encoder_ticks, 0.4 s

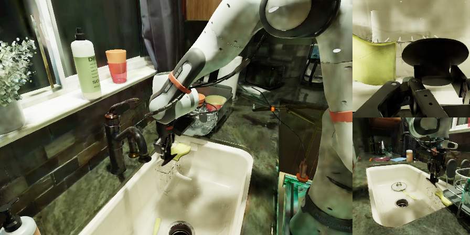R joints 10 21 -17 -126 12 147 -15, 552 -65 -2, 0 0 -100, 1 100 0, 41. Camera 180 533 521, 42 -79 -45, -88 -47 0
2167,2287,1855,613,2179,3716,1877,41

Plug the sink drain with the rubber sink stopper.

2171,2282,1857,605,2169,3719,1868,1
